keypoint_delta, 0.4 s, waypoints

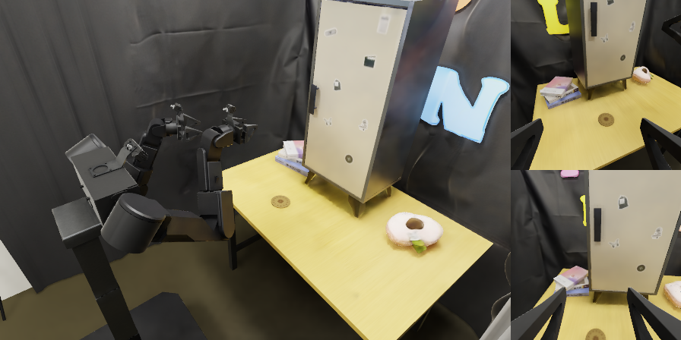R -23 531 1080, 74 1 67, 67 1 -74, 63. L -240 605 1201, 96 14 24, 24 0 -97, 99. Base. Camera 1035, 0 56 83, 100 0 0

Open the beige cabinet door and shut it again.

R500500500503500497497500503 L500500500500500500500500500 B520500500
